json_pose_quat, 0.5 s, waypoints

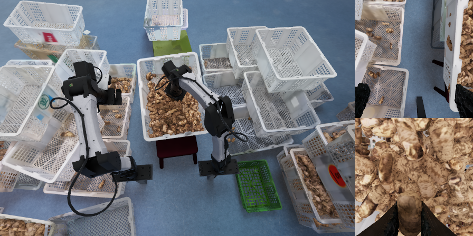R 358 -15 471, 22 13 -97, -49 -85 -22, 23. L 271 274 607, 44 0 -90, -1 -100 -1, 94. Camera -170 -18 1214, 47 -1 -88, -6 -100 -2
{"right": {"position": [0.358, -0.015, 0.471], "rotation": [0.092, -0.956, 0.262, -0.089], "gripper": 0.023}, "left": {"position": [0.271, 0.274, 0.607], "rotation": [0.002, -0.975, 0.005, -0.224], "gripper": 0.094}}

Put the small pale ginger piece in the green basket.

{"right": {"position": [0.331, -0.035, 0.513], "rotation": [0.087, -0.956, 0.267, -0.085], "gripper": 0.000}}
